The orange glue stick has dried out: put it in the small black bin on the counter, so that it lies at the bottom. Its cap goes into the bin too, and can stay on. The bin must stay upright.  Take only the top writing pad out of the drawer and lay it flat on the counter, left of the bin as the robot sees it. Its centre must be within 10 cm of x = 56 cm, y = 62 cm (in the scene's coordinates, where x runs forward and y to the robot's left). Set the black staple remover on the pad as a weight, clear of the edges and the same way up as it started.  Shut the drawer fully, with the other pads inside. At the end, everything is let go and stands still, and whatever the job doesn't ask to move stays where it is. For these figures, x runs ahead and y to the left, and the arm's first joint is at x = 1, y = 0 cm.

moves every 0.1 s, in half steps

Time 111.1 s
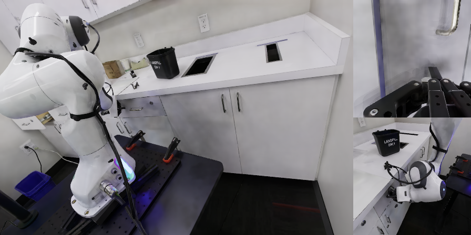C531 R365620523533554577479584450000e390489422

R495464434
R495438418502508508500
R498412408500516516500
R508386410496526528500
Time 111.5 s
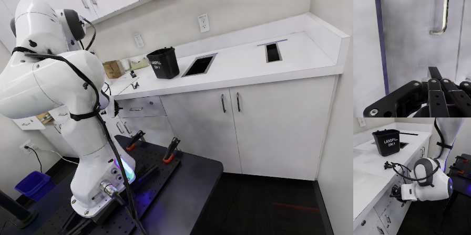C531 R363615516533556576474583450000e390482419

R519370412491532534500
R529364418487534540500
R537368423485536542500
R545378429485536544500
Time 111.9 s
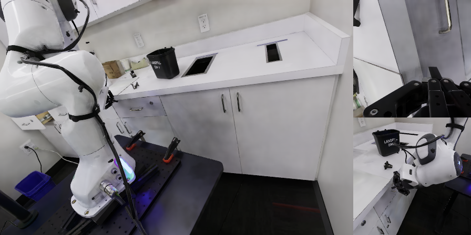C531 R365599511533564569454575452000e396468413

R547388433485536542500
R551402443483536542514
R555414453483534540505
R561428469483534540518
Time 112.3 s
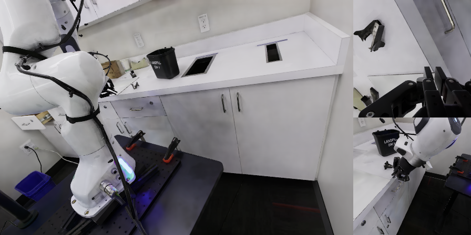C531 R373583509528577558428556460010e406456403

R566438481483534540510
R570452493483532538528
R570462503485530538519
R550478497488522528515
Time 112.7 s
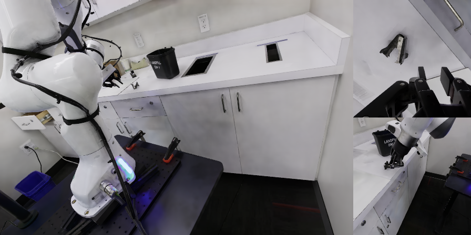C531 R385575514521585549413538470032e413452400

R548482503488522528525
R546484511487522530516
R536486513490520526515
R538494519490520528521
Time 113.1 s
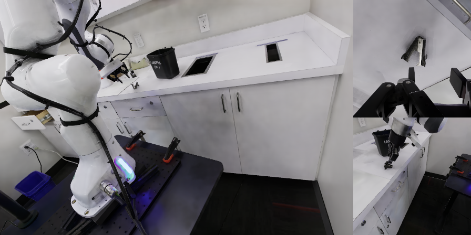C531 R394571518514589543405525480054e419452400

R530506519488520528515
R522514518487518530512
R506518508490512522500
R494526504492510518500
